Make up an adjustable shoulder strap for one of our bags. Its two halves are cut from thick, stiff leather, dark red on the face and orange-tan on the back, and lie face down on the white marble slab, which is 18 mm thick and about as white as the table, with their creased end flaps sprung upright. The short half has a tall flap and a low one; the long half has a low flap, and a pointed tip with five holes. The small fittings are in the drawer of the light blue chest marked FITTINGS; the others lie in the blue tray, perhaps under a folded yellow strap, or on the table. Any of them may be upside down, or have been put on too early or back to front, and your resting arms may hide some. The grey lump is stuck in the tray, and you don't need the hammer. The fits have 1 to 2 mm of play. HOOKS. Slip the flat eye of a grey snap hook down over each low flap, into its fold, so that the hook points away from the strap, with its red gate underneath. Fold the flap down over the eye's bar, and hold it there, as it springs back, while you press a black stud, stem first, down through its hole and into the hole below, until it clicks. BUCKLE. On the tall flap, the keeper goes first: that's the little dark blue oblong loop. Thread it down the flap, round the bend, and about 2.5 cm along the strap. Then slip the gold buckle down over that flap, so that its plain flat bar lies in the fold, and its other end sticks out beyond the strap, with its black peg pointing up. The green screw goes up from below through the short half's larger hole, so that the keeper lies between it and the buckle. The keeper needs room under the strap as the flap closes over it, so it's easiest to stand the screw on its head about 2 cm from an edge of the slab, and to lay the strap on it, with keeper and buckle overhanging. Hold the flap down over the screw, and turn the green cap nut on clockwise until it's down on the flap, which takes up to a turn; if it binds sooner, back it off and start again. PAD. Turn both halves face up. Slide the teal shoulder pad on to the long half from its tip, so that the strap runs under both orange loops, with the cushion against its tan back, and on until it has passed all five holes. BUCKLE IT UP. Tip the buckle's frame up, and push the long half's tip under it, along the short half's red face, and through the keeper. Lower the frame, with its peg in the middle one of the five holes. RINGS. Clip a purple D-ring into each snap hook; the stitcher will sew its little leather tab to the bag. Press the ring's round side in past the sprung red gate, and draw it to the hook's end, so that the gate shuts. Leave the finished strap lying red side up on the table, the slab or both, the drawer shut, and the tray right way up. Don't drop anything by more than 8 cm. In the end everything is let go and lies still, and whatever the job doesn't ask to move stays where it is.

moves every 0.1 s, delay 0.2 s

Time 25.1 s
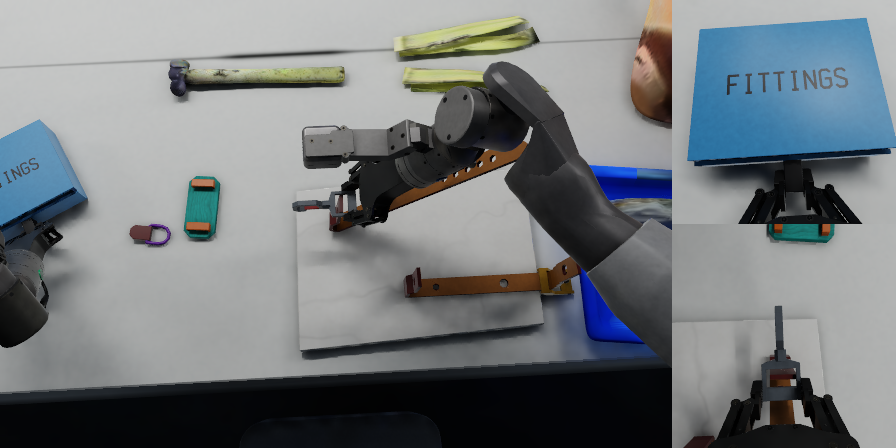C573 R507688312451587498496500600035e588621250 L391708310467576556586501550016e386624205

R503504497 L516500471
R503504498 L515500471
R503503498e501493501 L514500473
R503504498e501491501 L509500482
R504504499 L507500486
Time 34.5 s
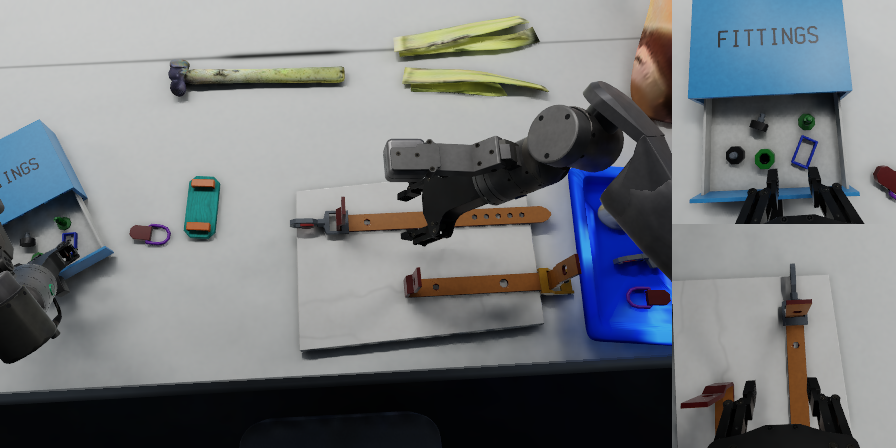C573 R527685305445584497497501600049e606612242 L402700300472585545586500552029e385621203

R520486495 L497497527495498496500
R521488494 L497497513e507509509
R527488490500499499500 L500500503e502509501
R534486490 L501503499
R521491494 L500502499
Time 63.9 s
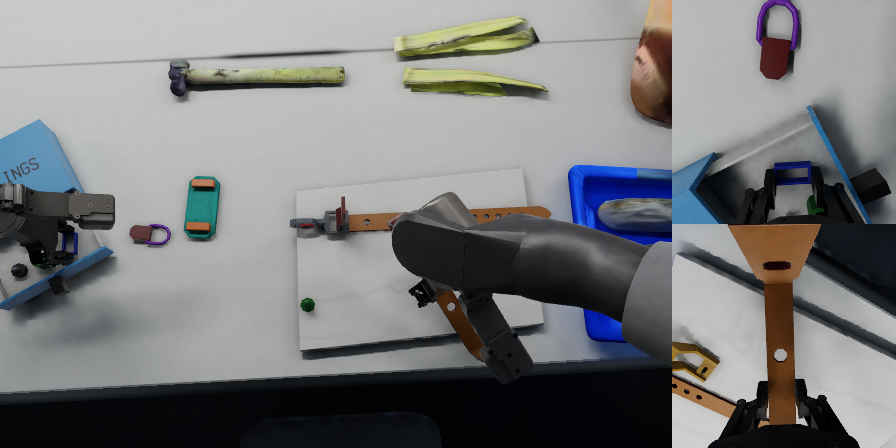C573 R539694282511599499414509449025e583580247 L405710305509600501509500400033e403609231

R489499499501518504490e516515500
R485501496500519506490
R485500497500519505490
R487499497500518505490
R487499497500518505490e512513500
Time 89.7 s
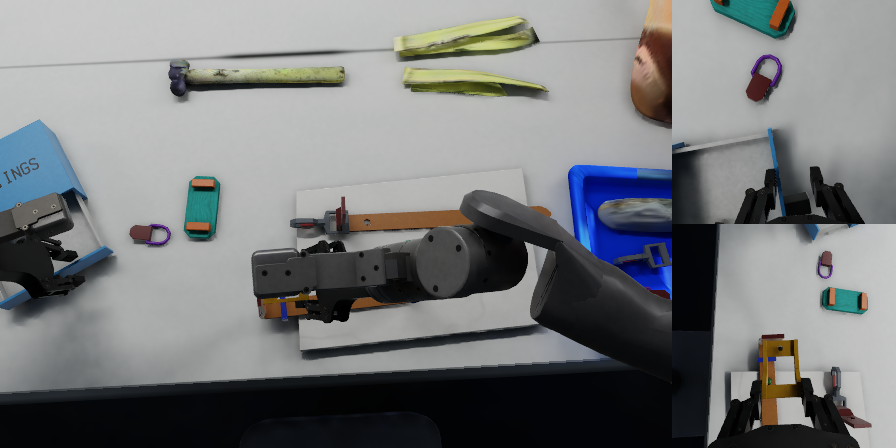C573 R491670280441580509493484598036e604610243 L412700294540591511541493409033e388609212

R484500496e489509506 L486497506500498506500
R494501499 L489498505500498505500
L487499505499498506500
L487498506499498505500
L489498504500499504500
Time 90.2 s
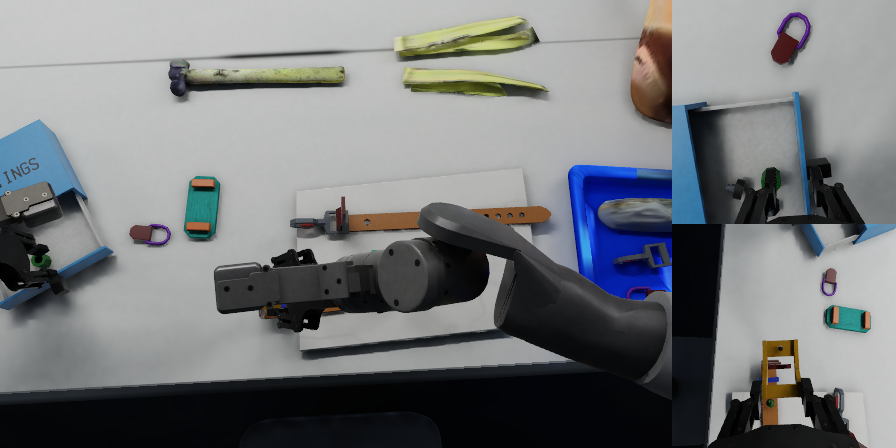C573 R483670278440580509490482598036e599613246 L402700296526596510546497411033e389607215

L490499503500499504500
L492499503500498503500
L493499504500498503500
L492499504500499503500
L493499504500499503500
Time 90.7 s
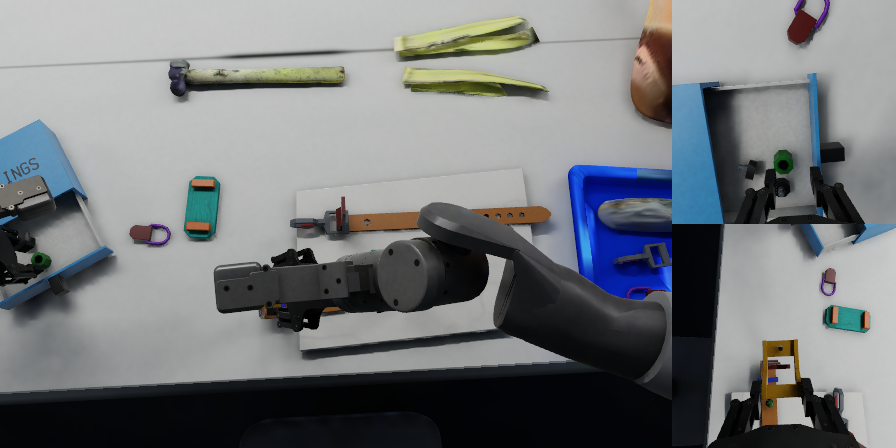C573 R483670278440580509490482598036e599613246 L397699297519598509549499413033e390607216

L496499503
L499499502
hold
hold
hold
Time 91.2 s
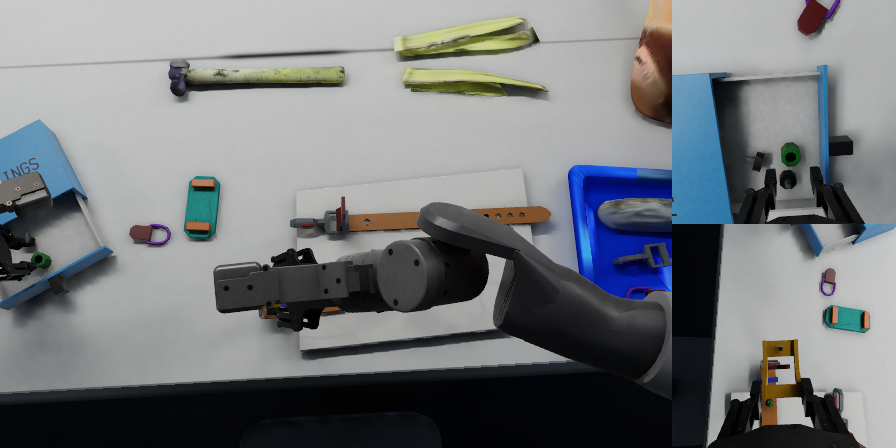C573 R483670278440580509491482598036e599613246 L395699298516598509550500413033e391607217

R499502499500500499490 L501507501
R498503499500499498490 L502513501
R499504498 L502516500500500501500
R500503499 L502512500
R500503499 L502509500
R500504499 L502509500
R501504499 L502509501
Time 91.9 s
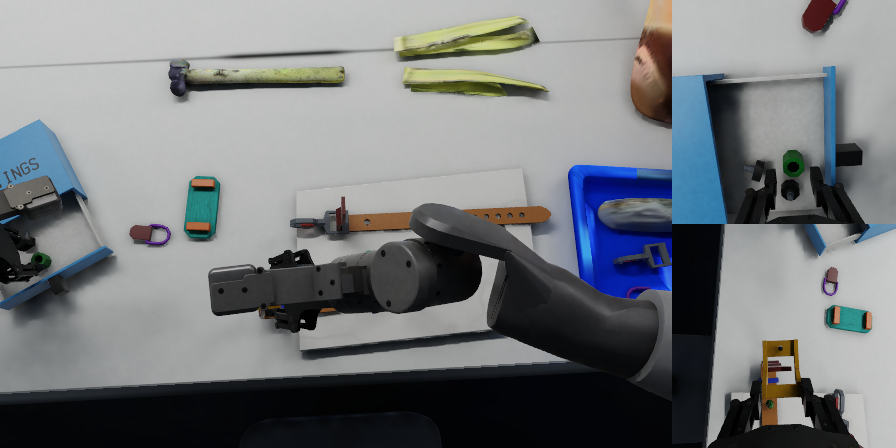C573 R482671278441580509490482598036e598613247 L395704298515598509550501413033e391608219

R501504499 L502508500
R500503499 L502507500
R500503500 L501504500500500500477
R500502501 L501502501500500500477
R501501501 L501501501500500499484
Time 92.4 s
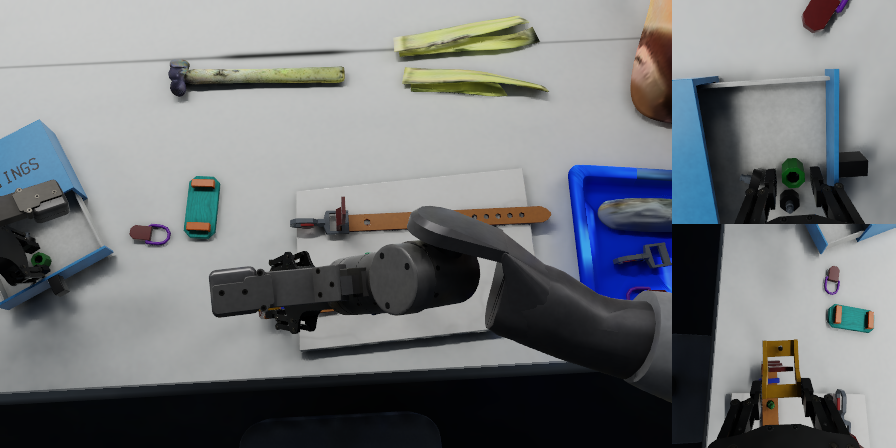C573 R482672278441581509489482598036e598614247 L396707298515599509550501413029e392609219

R501501501 L501501500500500499490
L500501499500500500490
L501501499500500500490
L501500500
hold
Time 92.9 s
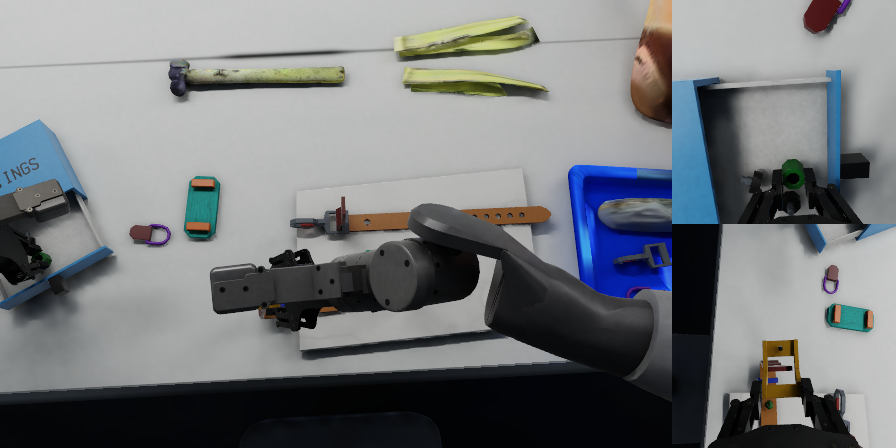C573 R482672278441581509490482598036e598614247 L396707299515598509550501413020e392610220

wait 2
R500502500
R500504500
R500505500497500499490
R500506500493500499490
R500505501489500499490
R500505502487500499490
R499503503492501499490
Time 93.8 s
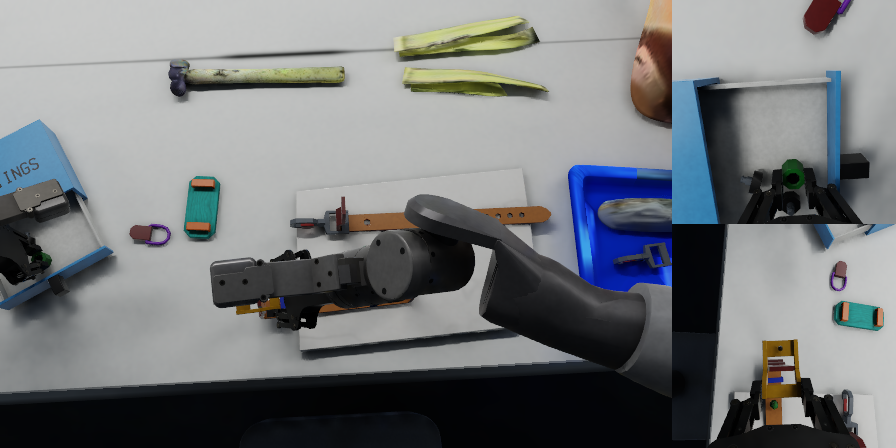C573 R483675278443582503489489599036e596614247 L396707299515598509550501413020e392610220

R499501502
hold
hold
hold
R499515500
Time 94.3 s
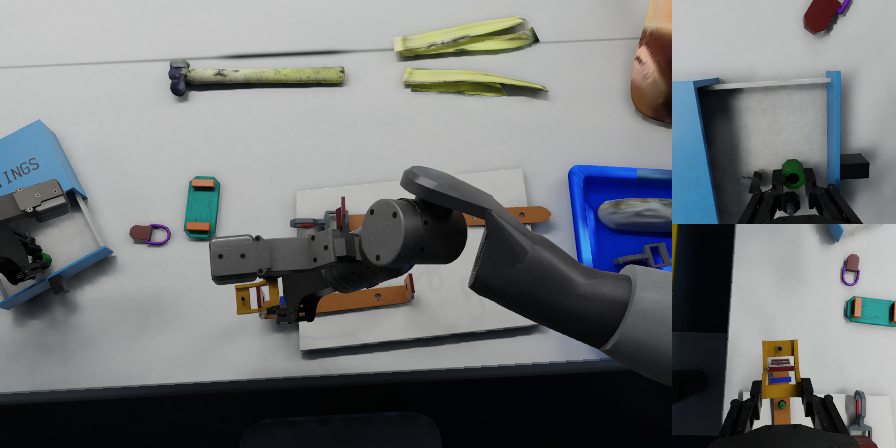C573 R483676279444582495489498599036e593614249 L396707299515598509550501413020e392610220

R498530500
R500530498
R499530498
R497533500
R499530497
R497525497
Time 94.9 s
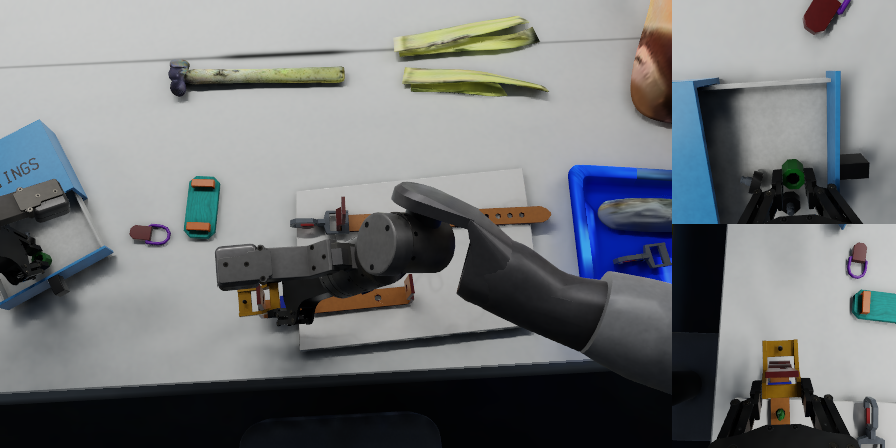C573 R482688279443582496489498599036e592618249 L396707299515598509550501413020e392610220

R495522499
R495522498
R495518499
R495514499499499498490
R496511498
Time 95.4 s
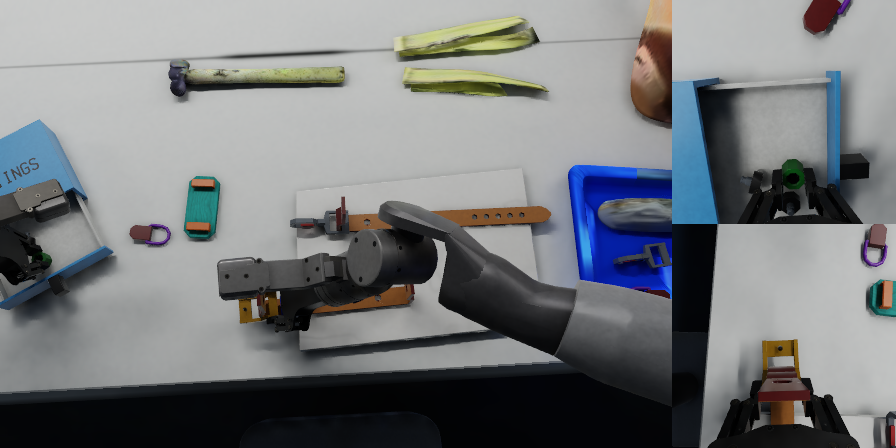C573 R480699278444582495489498599036e588624249 L396707299515598509550501413020e392610220

R497509499e495509499
R499508500500500499490e497509499
R498507499500501498490
R497507499500500497490
R497507499500500496490
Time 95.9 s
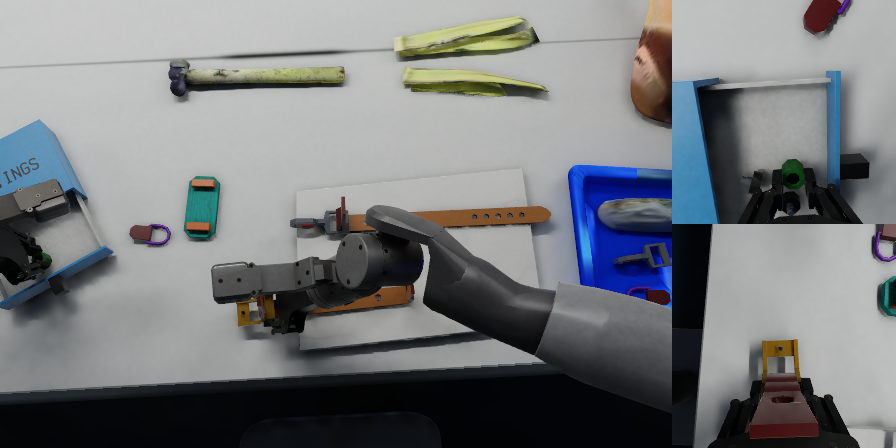C573 R478704278446584495489499599036e585627249 L396707299515598509550501413020e392610220

R499506499500500497490
R499502500501500499514
R500501501501500500512
R500501500500500500509
hold
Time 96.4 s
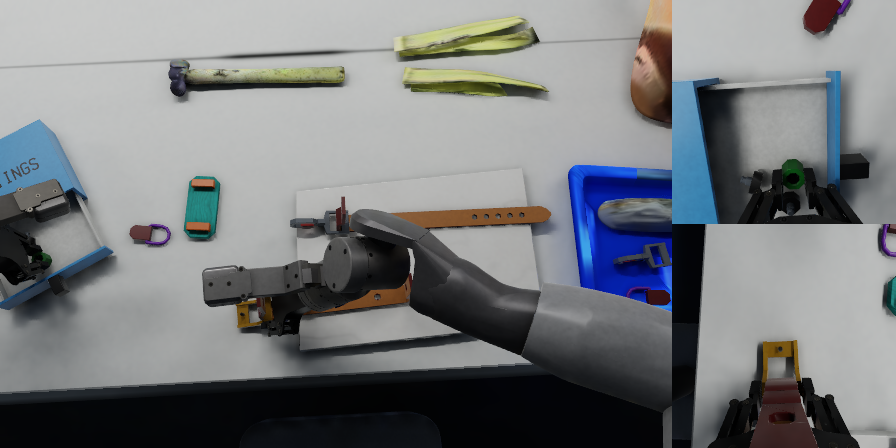C573 R477706278449586495489499599042e583627250 L396707299515598509550501413020e392610220

hold
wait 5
R508487500 L500486500
R516474501 L500471500
R523472508498504504487 L509465501502501496490
R526477510494508508487 L519468500504503492490
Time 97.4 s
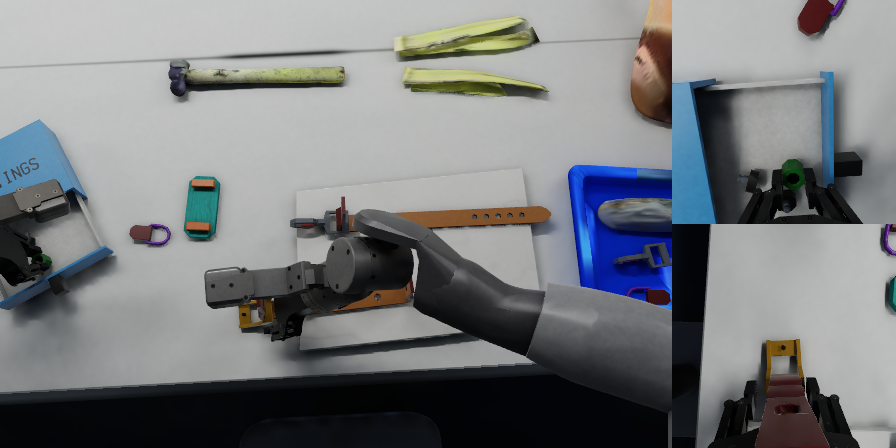C573 R479704277449586495488499599047e585627249 L397705298515598508550500413020e392609219

R525486509494508508492 L519475499504503493490
R522487508494507508500 L523480499504503491490
R521485507493508509500 L530482498505504488490
R521486508494508508500 L527484498505504489490
R520486506493507508500 L527484498505504490490
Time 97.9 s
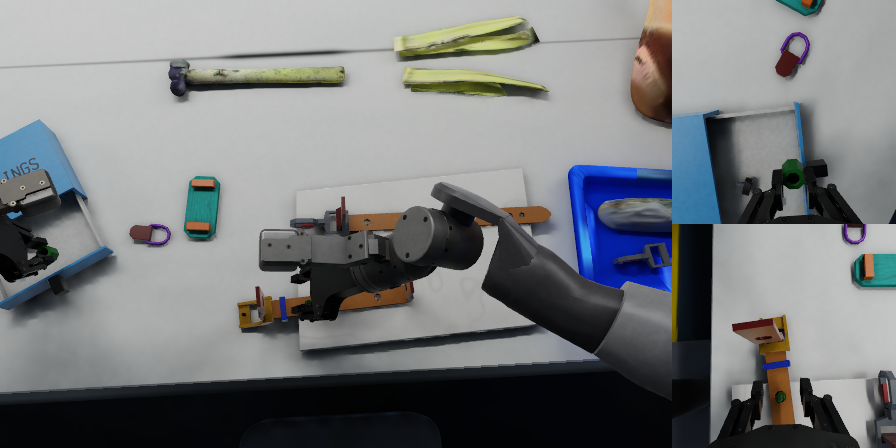C573 R490694282438578493499508600035e598625245 L407692297529595513545498411020e388605213

R519485506492507509500 L531483498506505489490
R518486508493507508500 L528484499506504490490
R517487507493507508500 L527485498506504490490
R516485506492507509500e512507487 L530485497506504488490
R516487506492507507500 L528486497505504489490
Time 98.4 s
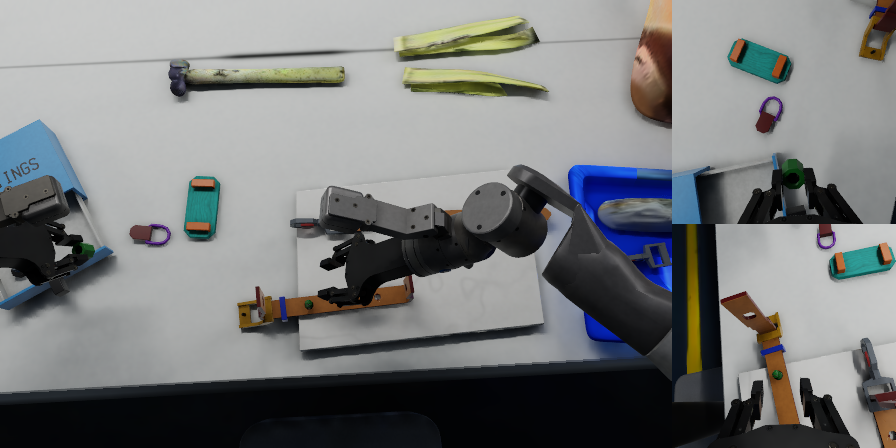C573 R499686285427567491509522597035e607625238 L422684296548586518537499407020e385606207

R513486506492506508500 L527486497506504490490
R512485505491506509500 L530485497507504489490
R512487505492506508500 L528487496506503490490
R511487504492505507500 L528487496506503490490
R510485504490505508500 L530485497507503489490
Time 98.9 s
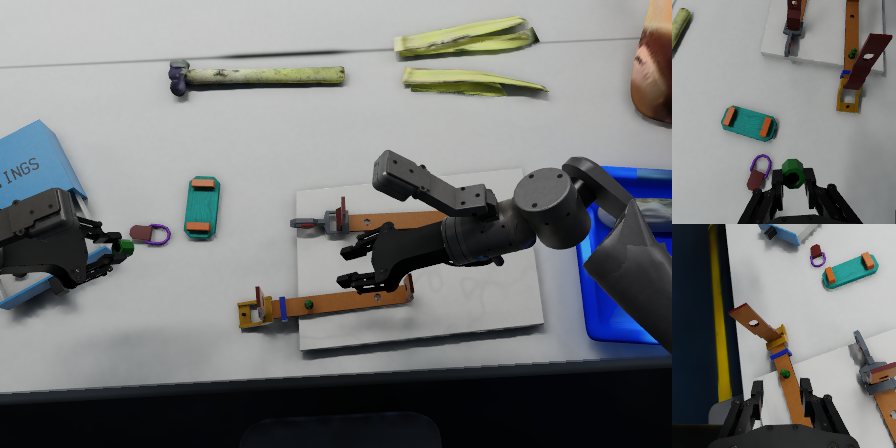C573 R505678287417554490514538591035e611627234 L438677295565572523530503405020e384607203

R510486505491505508500 L527486497506503490490
R509487504491505508500 L528486496506503490490
R508486503490505508500 L530485497507503489490
R507487503491504507500 L528487496506502490490
R506487503491503507500 L527487496506502490490
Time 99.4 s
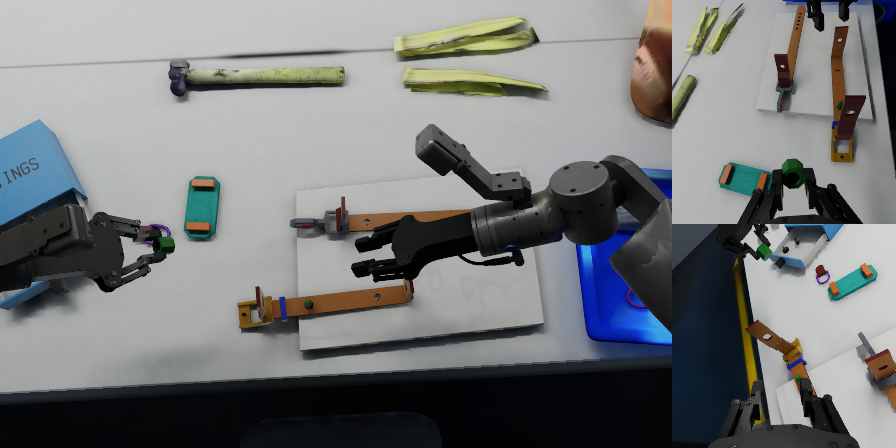C573 R509671289409540489514555582035e614628231 L453669294579556526525510404020e383609201

R506485502490503508500 L530485496507502489490
R505487502490504508500 L528487497507502490490
R505487502490503508500 L529487496507502490490
R504486502489502508500 L531486496507502489490
R503486502491502507500 L529487495506502490490e502511505
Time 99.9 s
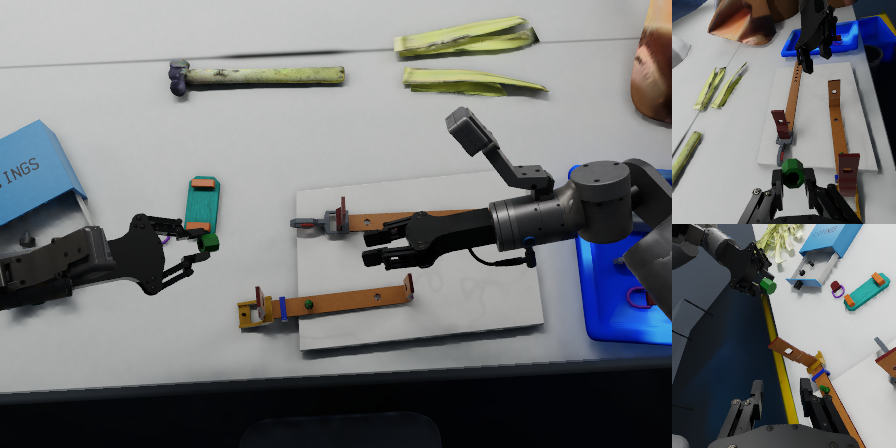C573 R511663290404525488510570570035e614630230 L468662292588537529523518404020e383611202

R502486501491502508500 L529487496507502490490e503512506
R502485501489502509500 L531485496508501488490
R502487501490501507500 L530487495507502489490
R501486500490500507500 L530488495506502490490
R501485501490500508500e497509498 L529487497507501490490
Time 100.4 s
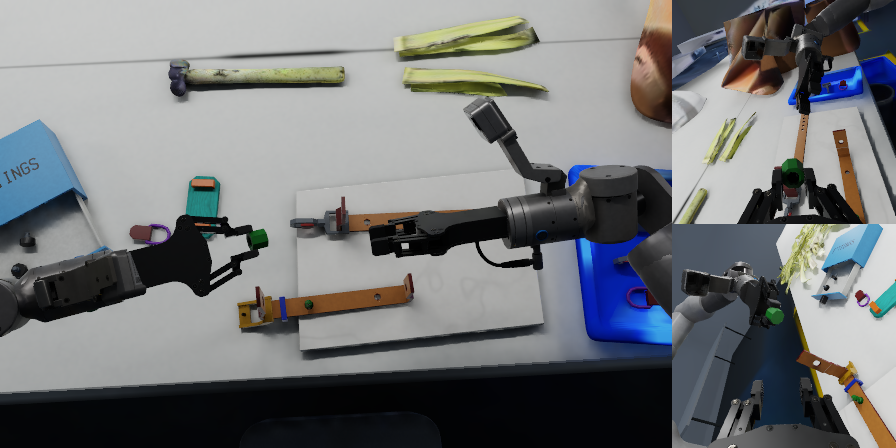C573 R513656291401510488501583556035e614632229 L483654291594515529525527407020e384616205

R501487501491501508500e497510498 L528487496507500491490
R500492501494501505500 L516493498504500494490
R500495500495500503500 L513494498503501495490
R500492500495499504500 L513494500503500495490
R501493500495500504500 L513493499503500495490
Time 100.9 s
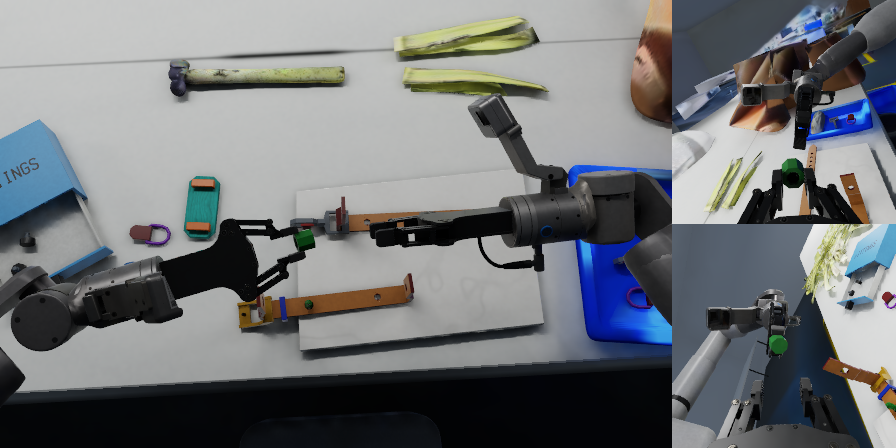C573 R513650291401497488492590543035e613634229 L496648289596498528527533410020e387619210

R500494500496500503500 L510495500503499496490
R500496500497500502500 L509496500502499497490
R500495500497500502500 L508496499501500498490
R500496500497500502500 L507496499502500498490
R500497500498500502500 L506496500502500497490e503508502
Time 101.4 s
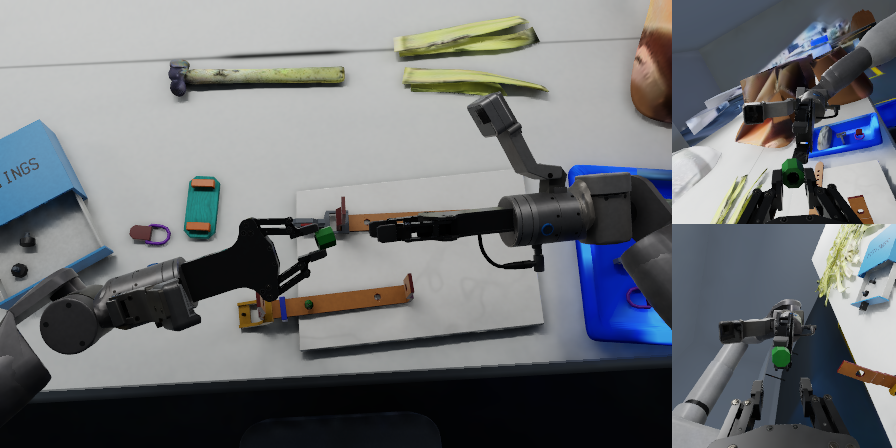C573 R513647291401491488487592537035e613635229 L501646289595490528530535411020e389622213

R500496500498500502500 L506496500502500497490e503508502
R501496500 L504497501
L501499502
L500500502
hold
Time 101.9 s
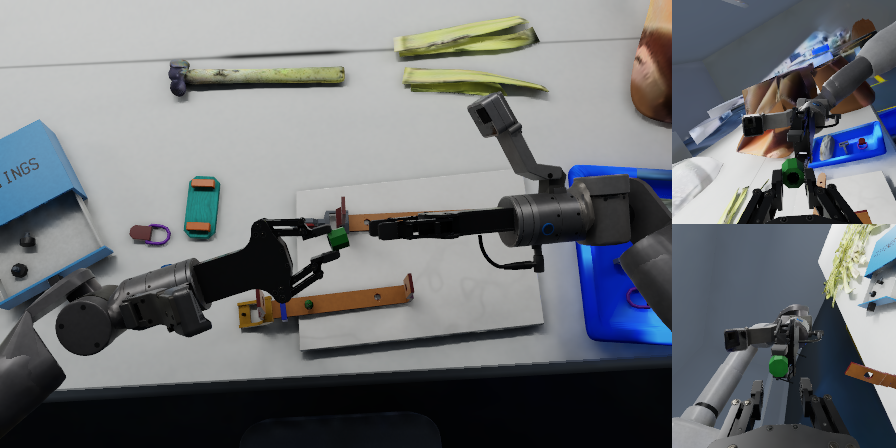C573 R513646291401489488485593534035e613635229 L504644288595486527531537412020e390624214

L499499502
L499500502
L499500502
L499500502
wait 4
R492499498
R486498497501501500500
R485498496
R488498497
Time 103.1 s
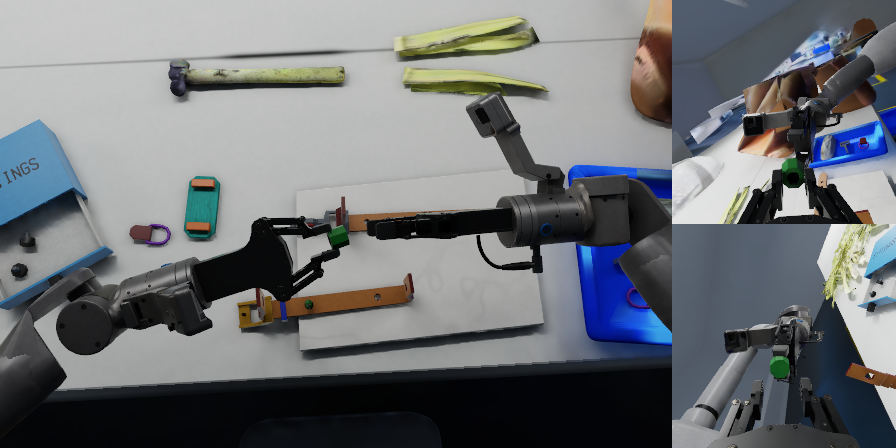C573 R511645291401489489486593534035e613636228 L504644288595486528531537412020e390624215

R489498498
R490498498501501500500
R494499499
R495499499
R494499500
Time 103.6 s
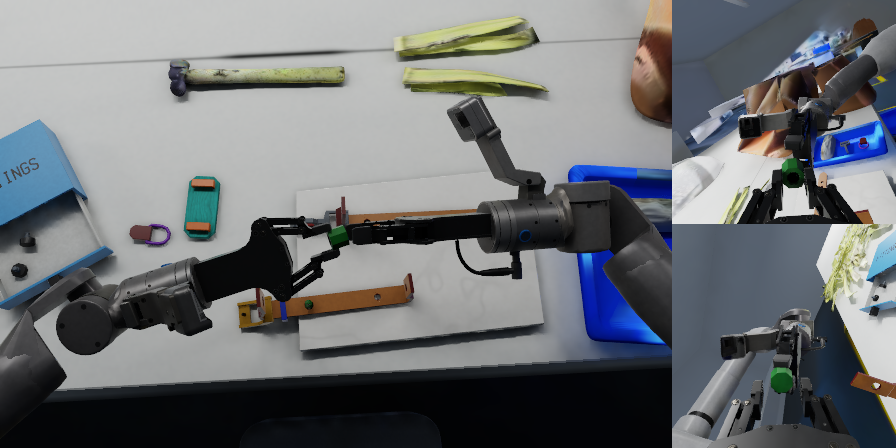C573 R506645289401489490486593535035e612637229 L504644288595486528531537412020e390624215

R492499499
R493499499
R496499500500499501474
R498499500500500501474
R499501500500500500484
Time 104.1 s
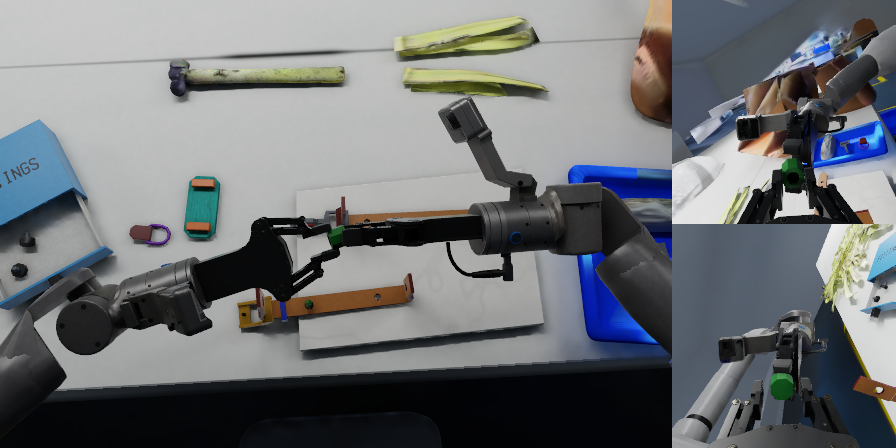C573 R504644289401489490486593535030e611637229 L504644288595486528531537412020e390624215

R500500500501500500490e501496502
R500500500501500500490
R500500500500500500490
hold
hold
